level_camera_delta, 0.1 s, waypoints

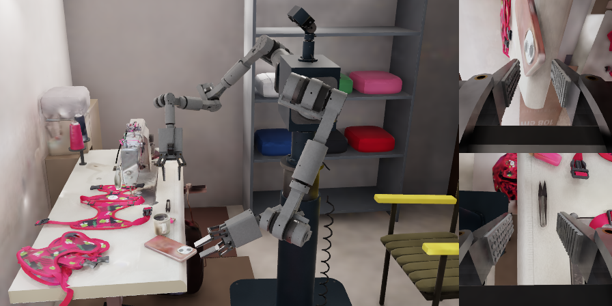R -228 748 1763, 5 87 -49, -100 0 -10, 50. L -90 828 1364, -90 36 -23, 33 93 16, 36. Base. Camera 846, 0 34 94, 100 0 0

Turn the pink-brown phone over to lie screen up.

R500501499500500500501 L502513499491528528502 B500500500
